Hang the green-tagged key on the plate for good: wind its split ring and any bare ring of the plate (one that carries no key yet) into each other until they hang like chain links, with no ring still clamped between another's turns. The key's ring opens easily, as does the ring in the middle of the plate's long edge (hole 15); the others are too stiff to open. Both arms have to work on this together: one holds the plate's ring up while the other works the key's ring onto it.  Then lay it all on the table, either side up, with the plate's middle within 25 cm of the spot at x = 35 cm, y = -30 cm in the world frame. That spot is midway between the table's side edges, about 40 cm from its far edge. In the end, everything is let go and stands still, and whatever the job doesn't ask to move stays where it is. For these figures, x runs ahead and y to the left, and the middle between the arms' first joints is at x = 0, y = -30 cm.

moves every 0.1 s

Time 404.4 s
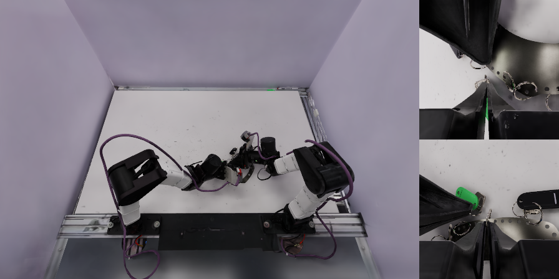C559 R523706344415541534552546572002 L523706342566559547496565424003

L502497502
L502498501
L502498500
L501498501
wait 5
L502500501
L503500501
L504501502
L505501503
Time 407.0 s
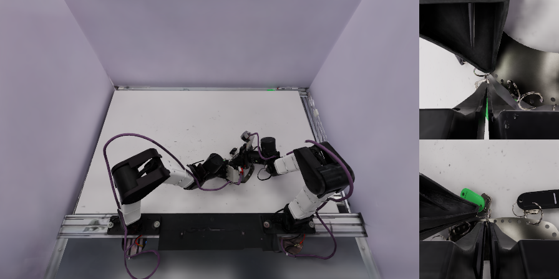C559 R523706344416541534552546572002 L525706344566558547497565424003

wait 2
L500501500
L501502501
L501503501
L502503502
L502504501
L502505501
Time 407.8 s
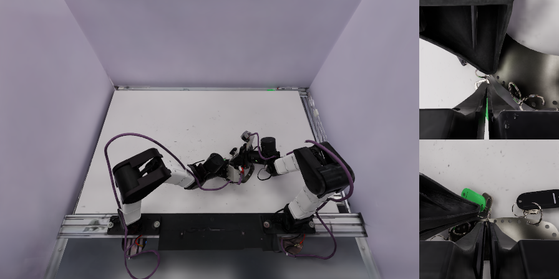C559 R524706344416541535552545572002 L526706345566557548498566425003

L502505500
L501505499
L500505498
L500505498
L500505498
L500505497
R499501498 L500505497
R499501498 L499505497
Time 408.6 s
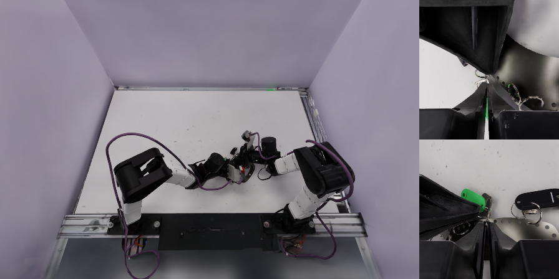C559 R524706345416541536553545572002 L526706345566557549498567425003

R499501498 L499505498
R499500498 L499505498
R499501498 L499505497
R499501498 L499505497
R499501498 L499505497
R499501498 L499505497
R499500498 L499505497
R499500498 L499505497
R499500498 L499505498
L499505497
L500506497
L500507497
L500508497
L500508497
L500508497
R499500498 L499508497
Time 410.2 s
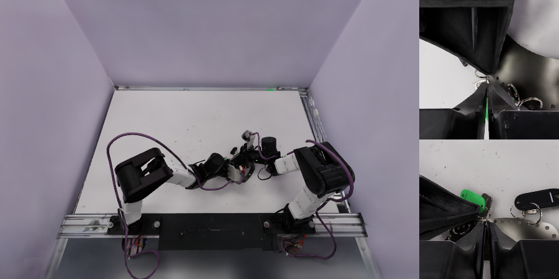C559 R524706345417541536554545572002 L527706345567556549498567426003

R499500498 L499508497
R499500498 L499508497
R498500498 L499508497
R498500498 L499508496
R498500497 L499508496
R498500497 L499508496
R498500497 L498508497
R498500497 L498508497
R498500497 L498508496
R498500497 L499508496498501502497
R498500497 L499508496
R498500497 L498508496
R498500497 L498508496
R498500497 L498508496498500502497
R498500497 L499508495497501502497
R498500497 L499509495497501502497
R498500497 L500509494496502502497
R498500497 L500509493496502502497
R498500497 L500509493496502502497
R498500497 L500509493496502502497
R498500497 L500509493496502502497
R498500497 L500510493496502502497
R498500497 L500509493496502502497
R498500497 L500509493496502502497
R498500497 L500509493496502502497
R498500497 L500509493496502502497
R498500497 L500509493496502502497
R499500497 L500510493496502502497
R498500497 L500509493496502502497
R498500497 L500509493496502502497
R498500497 L500509493496502502497
R498500497 L500509493496502502497
R498500497 L500509493496502502497
R499500497 L500509493496502502497
R498500497 L500509493496502502497
R498499496499498501499 L500509493496502502497
R497499496499497502499 L500509493496502502497
R497498495499497502499 L500509493496502502497
R496497494499496503499 L500509493496502502497
R496497493499495503499 L500509493496502502497
R495497492499495504499 L500509493496502502497
R495497492499495504499 L500509493496502502497
R495497492499495504499 L500509493496502502497
R495497491498495503499 L500509493496502502497
R495497491498495503499 L500509493496502502497
R495497491498495503499 L500509493496502502497
R495497492498495503499 L500509493496502502497
R495497492499495503499 L500509493496502502497
R495497493499495503499 L500509493496502502497
R495497493499495503499 L500509493496502502497
R495497492498495503499 L500509493496502502497
R495497492498496503499 L500509493496502502497
R495497492498496504499 L500509493496502502497
R495497493498496504499 L500509493496502502497
R496497492498496503499 L500509493496502502497
R496498492498496503499 L500509493496502502497
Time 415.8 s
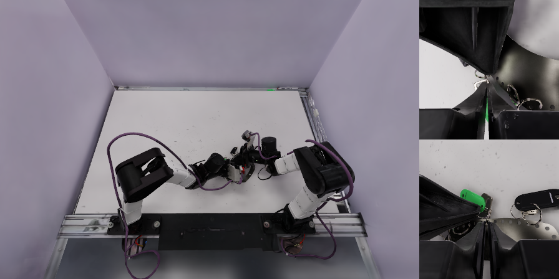C559 R524706345416541536553544572002 L527706346567556549498567426003

R496498492498496503499 L500509493496502502497
R496497492498496503499 L500509493496502502497
R495497491497495503499 L500509494497502501497
R495497490497495504499 L500507495497501501497
R494497489497494504499 L500507496
R494496489497494505499 L499506498498500501497
R494496487497493505499 L499505499499500500497
R493495486496493505499 L499504500499499500497
R493495486496493505499 L499504500
R493495486496493505499 L499504499
R493495487497493505499 L499504499
R493495487497493505499 L499504499
R493495486496493505499 L499504499
R493495487496493505499 L499504499
R493495487496493505499 L499504499
R493495487496493505499 L499504500
R493495487496493505499 L499504500
R493495487496493505499 L499504500
R493495487496493505499 L499504499
R493495487496493505499 L499504499
R493495487496493505499 L499504499
R493495487496493505499 L499504499
R493495487496493505499 L499504499
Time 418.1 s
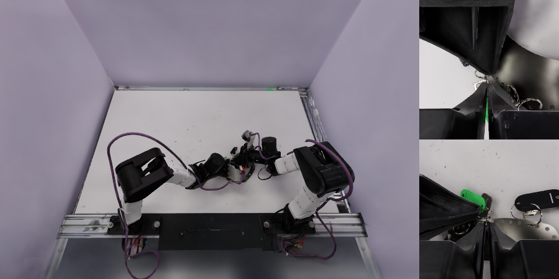C559 R524706345416541536553544573002 L527706346567556549498567426003

R493495487496493505499 L499504499
R493495487496493505499 L499504500
R494496488496494504499 L499504500
R495497490497496503499 L499504499
R496498492497497503499 L499504499
R497498494497498502499 L499504499
R498499496498499501499 L499504499
R499500497 L499504500
R499501499498501500499 L499504500
R500501501499502499499 L499504499
R500501500 L499504499
R500501500 L499504499
L499504499
L499504500
L499504499
L499504499
L499504499
L499504499
L499504499
L499504499
L499504499
L499504499
L499504499
L499504499
L499504499
L499504499
L499504499
L499504499
L499504499
L498503499
L497503499
L497502498
L496502497
L496501497
L494501497
L494501497
L494501497
L495501496
L495501496
L495501496
L494501497
L494501497
L495501497
L495501496
L495501496
L495501497
L495501497
L496501497
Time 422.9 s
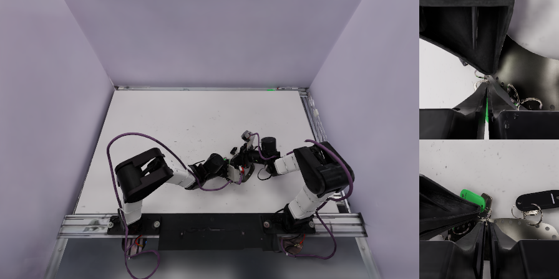C559 R524706345416541536553544573002 L526706345567556549499567426003

R502501501 L497501498
R503501502 L498501499
R503501502 L498501499
R503501502 L498501499
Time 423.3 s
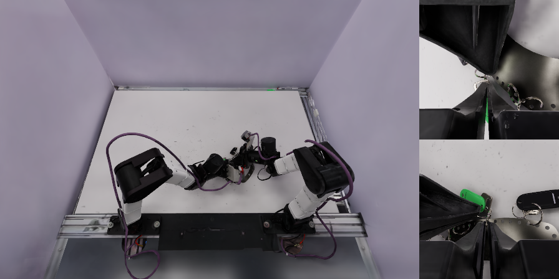C559 R524706344416541536553544572002 L526706345567556549499567426003

R503501502 L498501499
R503501503
R503501503
R502501503
R502501503
R502501503
R502500503
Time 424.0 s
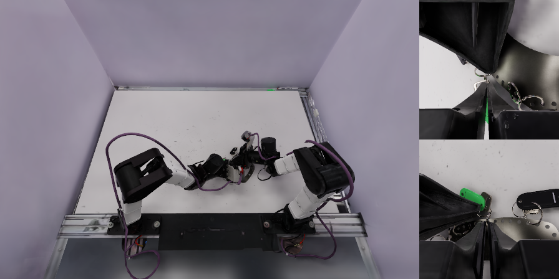C559 R524706344416541536553545572002 L526706345566556549499567425003

R502499504
R502499504
R502499504
R501499504
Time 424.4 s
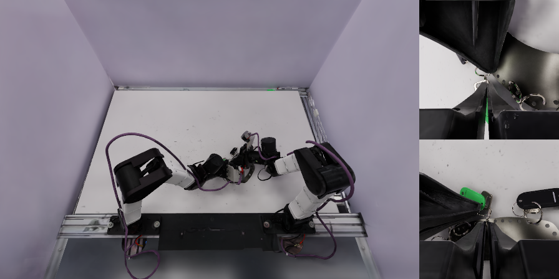C559 R524706344416542535553545572002 L526706345566556549499566425003

R501499504
R501498504
R501498504
R501498504
R500498504
R500498503
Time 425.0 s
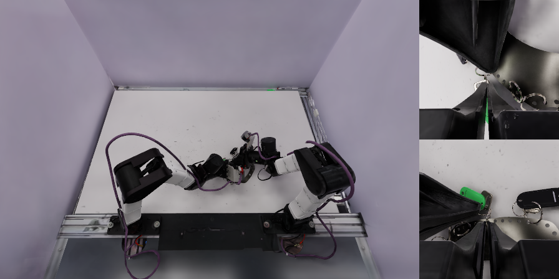C559 R524706344416542535553546572002 L526706345566556549499566425003

R499498503
R500498503
R499498503
R500498503
R500498503
R500499503
R499499502
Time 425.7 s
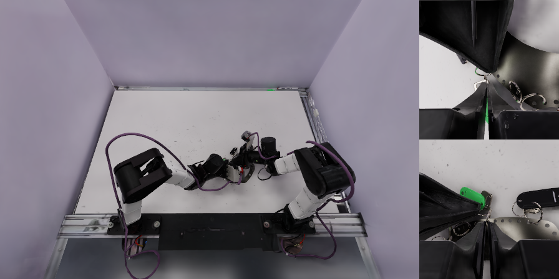C559 R524706344416542535553546571002 L526706345566556549499566425003

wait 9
L501500499
hold
L501501498
L501501498
L501501498
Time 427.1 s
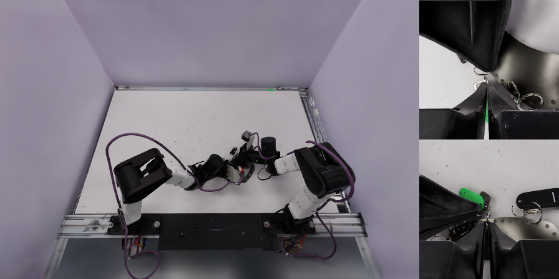C559 R524706344417542535553545572002 L525706345566556550499567426003

L501501498
L501501498
L501501498
L501501498
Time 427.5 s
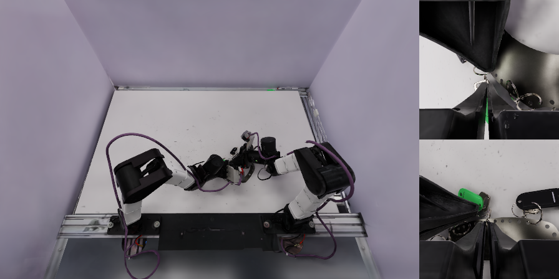C559 R524706344417542536553545572002 L525706344566556550499567426003

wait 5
R500499499500499501499
R499498498
R498498497499498502499
R497498496499497502499
R497497495499497502499
R496497494499496503499
R496496494499496503499
R496495493499495503499
R496496493499495503499
R496496493498496503499
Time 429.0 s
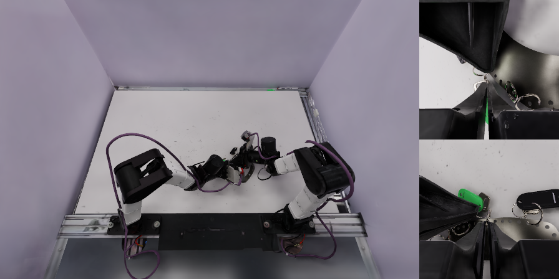C559 R524706344416542535553544572002 L526706344566556550499567426003

R496496493498496503499
R496496493498496503499
R496496493498496503499
R496496494498496503499
R496496494498497503499
R496496495498497503499
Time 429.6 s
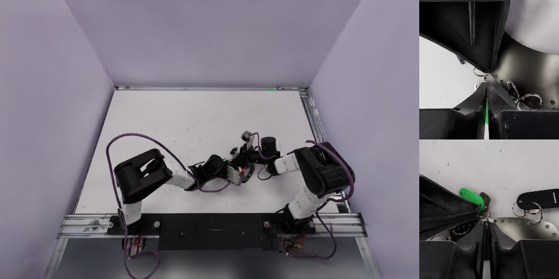C559 R524706344416542534552545572002 L526706344566556550499567426003

R497496496499497503499
R497496497500498502499
R497496497500498502499
R497496498
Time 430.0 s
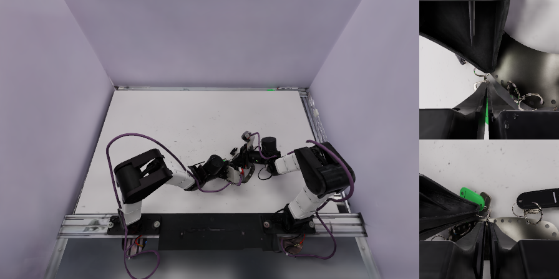C559 R524706343415542533551547572002 L526706344567556549499567425003

R497496498
R497496498
R497496498
R497496498
R497496498
R497497499
R497497499
R497497499
R497497499
R497497499
R498497499
R498497499
R498497499
R498497499
R498497499
R498497500
R498497500
R498497500
R498496500
R497495501
R497495501
R497494501
R497493502
R497493502
R497493502
R497493502
R497493502
R497493502
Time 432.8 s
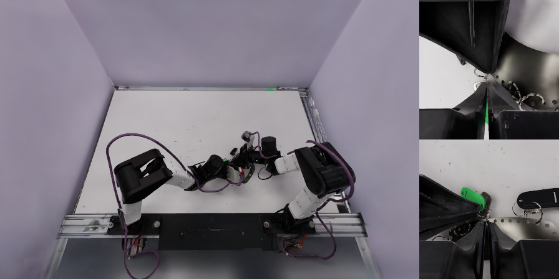C559 R524706343415542533551547571002 L526706344567556549499567425003

R497494502
R497495502
R497495502 L499502501
R497495502 L499502501
R497495502 L499502501
R497495502
R497495502
R497495502
R497495502
R497495502
R497495502
R497495502
R497495502
R497495502
R497495502
R497494503
R497493503
